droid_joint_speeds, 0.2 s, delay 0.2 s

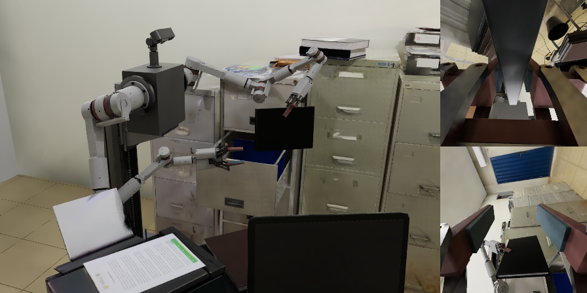R joints 108 -67 -141 -126 -39 45 156, 438 -84 383, 92 37 9, 4 14 -99, 56. L joints -159 -77 116 -59 -79 133 -76, 538 310 474, -45 -40 -80, 55 -83 11, 21. Camera 902 -1615 1007, -32 88 -34, 94 34 0

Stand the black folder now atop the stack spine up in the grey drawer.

[0.00, 0.00, 0.00, 0.00, 0.00, 0.00, 0.00, 0.29, 0.19, 0.18, 0.99, -0.51, -0.47, 0.29, -0.57, 1.00]
